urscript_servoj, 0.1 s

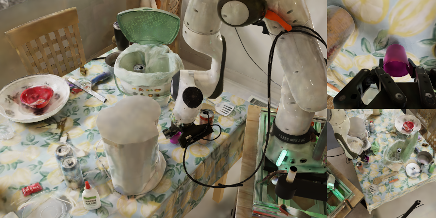R joints 9 29 -15 -141 -112 165 150, 410 -55 48, 24 -35 -91, 67 73 -11, 49. Camera 198 908 1058, 20 -72 -66, -96 -26 0
servoj([0.1559, 0.5063, -0.2535, -2.4669, -1.9506, 2.8802, 2.6126])
rq_move(114)

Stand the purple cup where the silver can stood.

servoj([0.1483, 0.5365, -0.2527, -2.4346, -1.9661, 2.8515, 2.6325])
rq_move(231)
